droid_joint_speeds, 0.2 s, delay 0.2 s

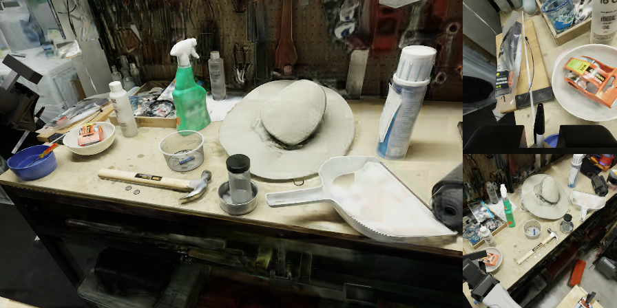R joints 10 103 91 -33 2 32, 468 95 113, 70 8 -71, -26 -90 -35, 6. Camera -35 -620 468, 77 25 -58, 26 -96 -8

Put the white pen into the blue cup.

[0.00, 0.20, 0.08, -0.09, -0.01, 0.01, 1.00]
